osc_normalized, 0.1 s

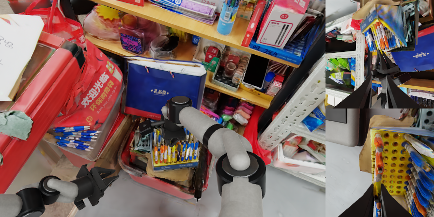R 463 -126 72, -32 1 -95, 94 16 -31, 8. L 329 51 142, 49 -67 -55, 81 59 0, 19. Camera 101 -82 970, 49 -1 -87, 1 -100 2

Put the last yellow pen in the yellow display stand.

[0.002, 0.000, 0.003, 0.000, 0.000, 0.000, 0.95, 0.000, 0.000, 0.000, 0.000, 0.000, 0.000, 0.55]
